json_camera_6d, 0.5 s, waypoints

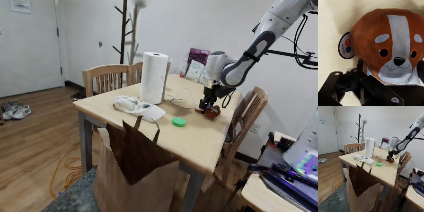R 291 29 980, 1 84 54, -75 36 -56, 78. Camera 395, 16 -90 -40
{"arm": {"position": [0.291, 0.029, 0.980], "rotation": [0.664, 0.402, -0.630, -0.748, 0.364, -0.555], "gripper": 0.078}}

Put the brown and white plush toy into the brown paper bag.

{"arm": {"position": [0.287, -0.016, 0.941], "rotation": [0.661, 0.416, -0.624, -0.750, 0.352, -0.560], "gripper": 0.038}}
